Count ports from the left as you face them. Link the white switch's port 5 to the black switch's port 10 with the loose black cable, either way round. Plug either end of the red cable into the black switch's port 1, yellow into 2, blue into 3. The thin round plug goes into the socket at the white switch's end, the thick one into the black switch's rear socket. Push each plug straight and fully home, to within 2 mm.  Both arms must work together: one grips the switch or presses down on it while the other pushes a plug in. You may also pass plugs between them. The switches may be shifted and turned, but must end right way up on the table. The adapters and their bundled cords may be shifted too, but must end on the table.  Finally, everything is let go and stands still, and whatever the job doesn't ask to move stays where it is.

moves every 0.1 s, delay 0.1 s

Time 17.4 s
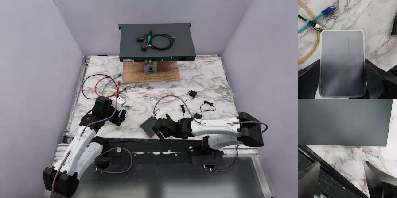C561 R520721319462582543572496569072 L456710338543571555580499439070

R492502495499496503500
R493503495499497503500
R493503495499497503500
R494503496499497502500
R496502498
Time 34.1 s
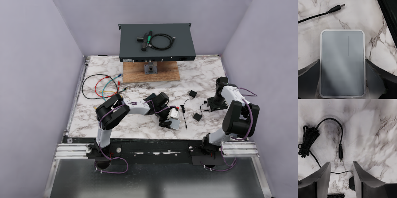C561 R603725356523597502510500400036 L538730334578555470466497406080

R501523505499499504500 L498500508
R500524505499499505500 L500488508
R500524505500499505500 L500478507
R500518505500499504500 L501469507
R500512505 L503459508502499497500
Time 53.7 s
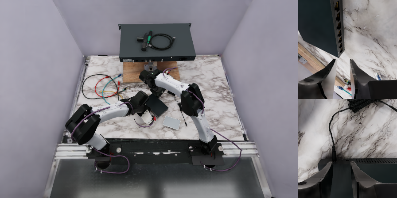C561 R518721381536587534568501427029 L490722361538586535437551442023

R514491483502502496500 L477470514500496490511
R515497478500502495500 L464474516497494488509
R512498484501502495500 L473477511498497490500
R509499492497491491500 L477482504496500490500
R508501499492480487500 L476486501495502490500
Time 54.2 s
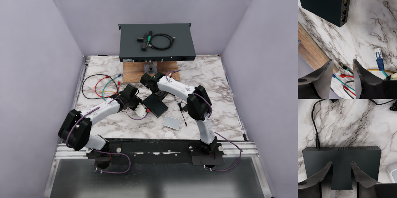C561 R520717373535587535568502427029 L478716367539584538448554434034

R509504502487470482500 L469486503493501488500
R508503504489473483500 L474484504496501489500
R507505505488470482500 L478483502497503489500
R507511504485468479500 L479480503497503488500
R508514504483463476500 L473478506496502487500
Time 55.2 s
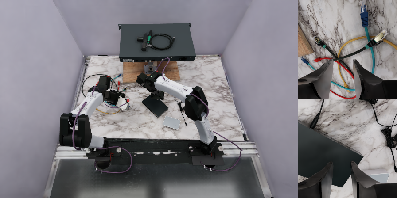C561 R518714370532587538595474480029 L450714370549582528468547418034

R463504502513481503500 L486482505491497482500
R473498508513487503500 L497482503494500484500
R468493510515486506500 L500483502492497483500
R465492511517486507500 L502483500491496482500
R473496511515489504500 L504483501493496484500
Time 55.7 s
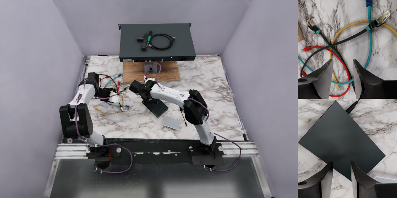C561 R505716366517585550598481499029 L442714373558578523482540410034

R466496508516487505500 L501483502491494483500
R461495508517485507500 L501482501489492481500
R471496510515489505500 L502482503491493483500
R465492509516487507500 L500483503490491482500
R459490510517486509500 L501482501488490481500
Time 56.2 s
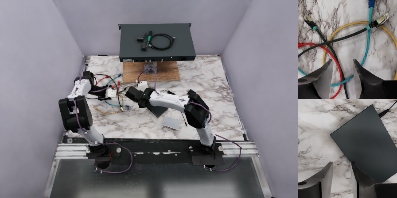C561 R493717363499579561598489516029 L439714373566573518495529404034

R468492511515489507500 L502481502491491483500
R462493509516489508500 L500481503490490483500
R458493508516488509500 L501481501489490482500
R462495509515490508500 L501481503491491483500
R458499507515490507500 L500482503491490483500
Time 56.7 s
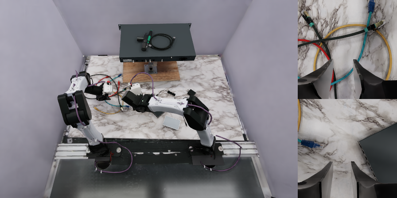C561 R481716361480571568595495532029 L436714373573566516508515401034

R455504506514491507500 L501481502490490483500
R454511506513491507500 L501480503490490483500
R463517506511494504500 L501480504493492485500
R467522507510495502500 L504481503496494488500
R471521508509496502500 L506481502499496491500
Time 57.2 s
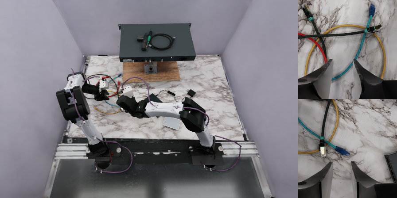C561 R466714359464560571589501545029 L434714374579559515518501402034

R472518508508496502500 L506480504501497492500
R474517508508497502500 L505481504502497493500
R476515508507497502500 L505481505502497493500
R477512508506498503500 L504484504502497494500
R478510509506499503500 L503488503502498496500
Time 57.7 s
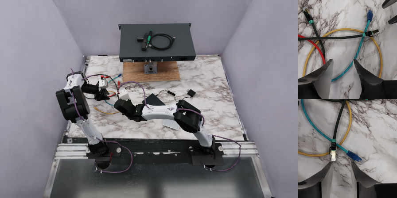C561 R460718358458556572586499551029 L435712374581556516520498402034

R479509508505499503500 L502492501
R478509508505499503500 L501495501
R479510507505499503500 L500496501
R481510508505499503500 L499497501
R485510508504500502500 L499498500
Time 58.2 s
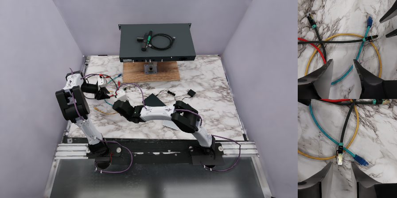C561 R456718357455553572585499553029 L436710374583552518522498402034

R487509509503500502500 L499498500
R488509509503501502500 L499498500
R488509509503501502500
R489509509503501502500
R491509508 L499502500
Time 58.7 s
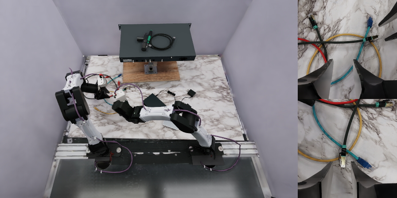C561 R454719358454551572584500554029 L436709374583553518522499402034

R496507506 L499502500
R499501505 L499502500
R500496504 L499502500
R501495504 L499502500
R502497503 L499502500
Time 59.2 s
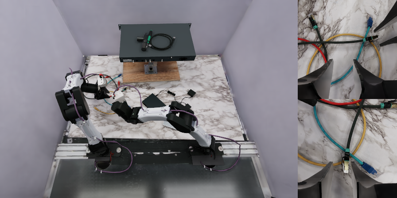C561 R452721359453550573584500554029 L436709374583553518522499402034

R503499502 L499502500
R502500500 L499502500
L499502500
L499502500
L499502500
L499502500
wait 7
R502506499501501501500
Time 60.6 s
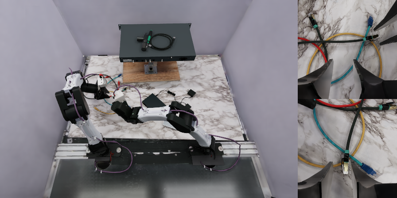C561 R452721359454549574585500553029 L435709374583553518522499402034

R503510499503502502500
R503510499503502502500
R504514499504502502500
R502513498505502503500
R502514497505502504500
R501513496504501502500
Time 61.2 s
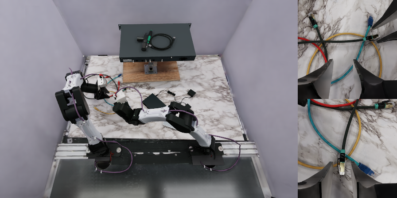C561 R454723360455546577586500551029 L435709374583553518522499402034

R500514495504501502500
R500515496504501502500
R502520495505501501500
R503523495504501500500
R502521495503501499500
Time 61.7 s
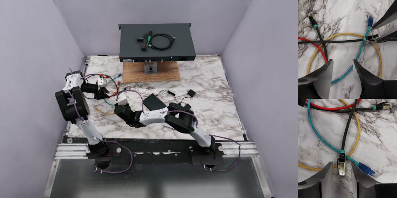C561 R454723360455540580587501549029 L435709374583553518522499402034

R501518496
R501514496
R501514496
R502515495
R502515495
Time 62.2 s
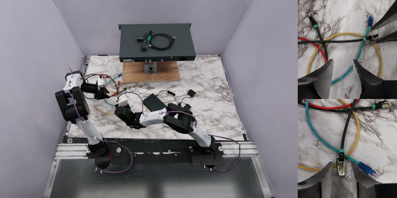C561 R454725360456538581588502548029 L435709374583553518522500402034

R502515495
R501511497
R501505499
hold
R500497501
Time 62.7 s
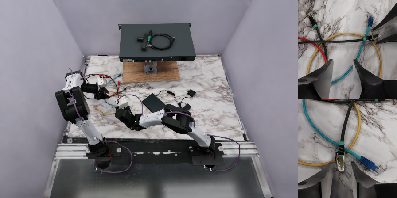C561 R455729358456539581587499548029 L435709374583553518522499402034

R500497501
R500498501
R500498501
R500498501
R500498501
R500498501
R500498501
R500498500
R500498500
R500498500
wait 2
R500498501
hold
R500498500500500501471
R500498500500500501471
R500498500500500500482
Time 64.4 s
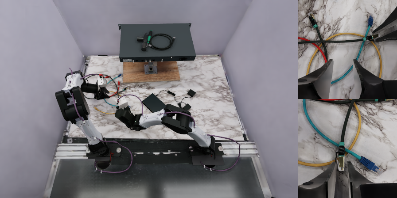C561 R455729358456539581587499548013 L435709374583553518522499402034

R500498500500500500493
R500499500500500500493
R500498500500500500493
R500489500
R500479500
R500470500
R500460501
R509452501
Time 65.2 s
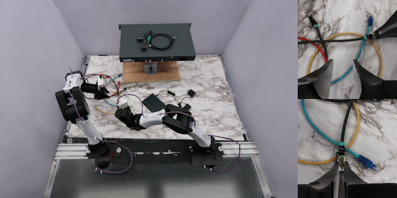C561 R456728358457541580587497548008 L435709374583553518522499402034

R519449501501500503493
R522456501501500503493
R529463500
R533471501
R532480502
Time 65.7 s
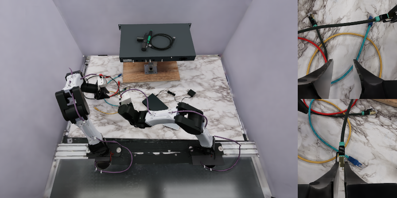C561 R462712357455538581588500548008 L435709374583553518522499402034

R523487503494493501493
R513493502489487505493
R509502500485481506493
R507505497483478507493
R503505493481475509493
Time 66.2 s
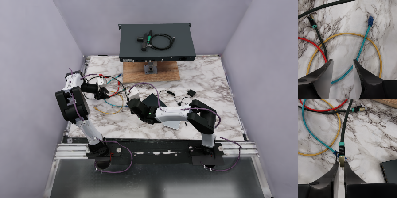C561 R472709359449543574584506554008 L435709374583553518522499402034

R501502489481474511493
R500501487480473512493
R500499486480473512493
R499498485480473513493 L512499492507504500500
R500497484480472513493 L523497483514507500500
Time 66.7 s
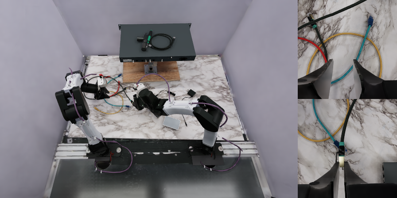C561 R476713361430552550568526568008 L435709374583553518522499402034

R501497482479472513493 L533494476522511500500
R502498481479472513493 L538484478529513500500
R502501480479471512493 L540478484534513499500
R502504480478471511493 L540480485534513498500
R502507481478470511493 L540483484533513497500
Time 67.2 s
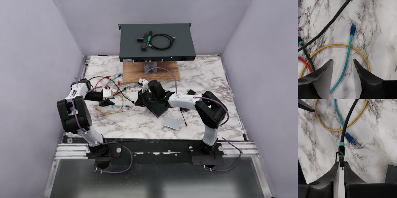C561 R479712360415548520546550574008 L446711362584551518510518402034

R502505483478470511493 L540483484533513496500
R503500484480472512493 L541484484531512496500
R503497485482474511493 L540485485528511496500
R503496485485476510493 L537484488524509496500
R502496486488481508493 L526485496517506495500
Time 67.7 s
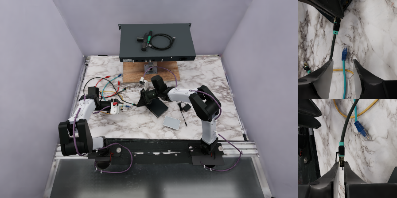C561 R481715358409541490523569569008 L461709352587546519493548413034

R501497487491485506493 L522489502512503495500
R501498489493489505493 L521494505508502495500
R500498492495491504493 L523497502506502495500
R500498494496493504493 L520495503506501496500
R500499495496494503493 L515493506506500497500
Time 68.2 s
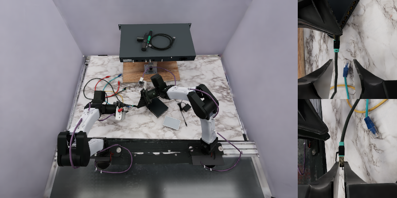C561 R481714356409537479514574566008 L469710349589542518490557419034

R500499496497495503493 L512494506506499498500
R500499497497496502493 L511495506505499499500
R500498497498497502493 L510497504505499500500
R500498498 L510496505505499500500
L508496505505499500500
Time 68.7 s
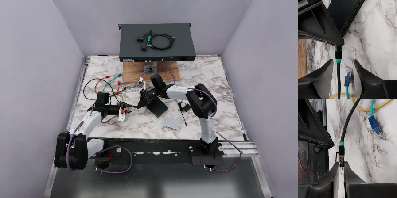C561 R481714355410534473509576564008 L473710349590540518489560421034

L505495505504498499500
L503494505504498499500
L502494505504498499500
L502494504504499500500
L502494503503499500500
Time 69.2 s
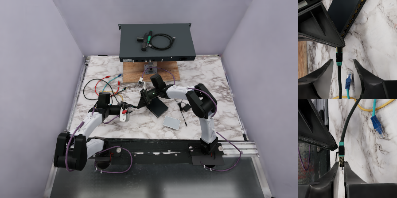C561 R481714355410533472508577564008 L475711350590539519490561422034

L501495503
L501497502
hold
hold
hold
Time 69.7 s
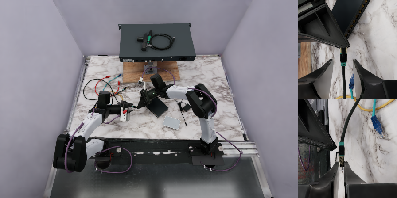C561 R481714355410533472508577564008 L475709351590539521491563423034

hold
L501503501
L501506504
L501506504
L502508505
L502508505
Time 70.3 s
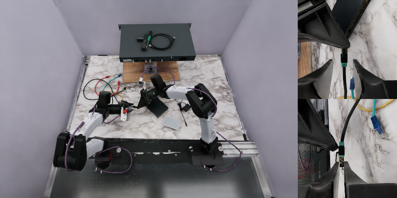C561 R481714355410533472508577564008 L475710351590539521491564423034

L502508505
L502509505
L502509506
L502508505
L501506504
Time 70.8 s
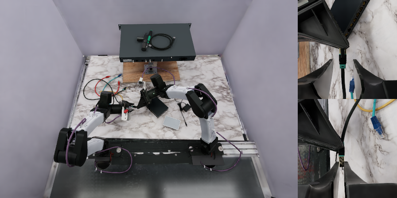C561 R481714355410533473508576564008 L476712353590539521490563423034

L500503503
L500502501
L500503501
L500503500499501499466
L500502500499501499466
